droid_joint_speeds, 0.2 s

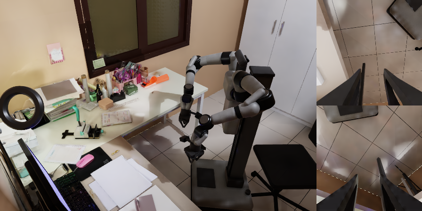R joints -72 17 -81 -110 -21 5 -78, 349 119 120, 0 1 -100, 16 99 1, 35. L joints -74 101 -86 -115 21 36 -53, 294 447 140, 0 0 -100, -77 -64 0, 35. Torso joints 548. Base. Camera 388 1353 1111, 9 -82 -56, -99 -11 0

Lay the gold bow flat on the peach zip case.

[0.00, -0.01, 0.00, 0.02, 0.00, 0.01, 0.00, 0.61, 0.00, 0.00, 0.00, 0.00, 0.00, 0.00, 0.00, 0.60, 0.000, 0.008, 0.000, 0.00]
